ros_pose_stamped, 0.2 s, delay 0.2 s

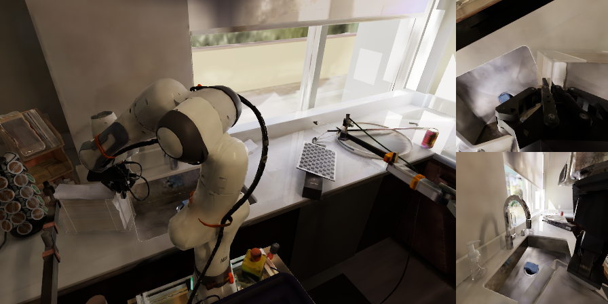R 359 235 198, 2 -1 -100, 37 93 0, 5. Camera -554 176 904, 78 -33 -53, -38 -92 0
pose: {position: {x: 0.3594, y: 0.2354, z: 0.1983}, orientation: {x: 0.189, y: 0.982, z: -0.001, w: 0.010}}
gripper: {position: 0.0047}

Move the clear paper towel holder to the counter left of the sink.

pose: {position: {x: 0.3766, y: 0.2644, z: 0.1755}, orientation: {x: 0.177, y: 0.984, z: 0.002, w: 0.004}}
gripper: {position: 0.0004}
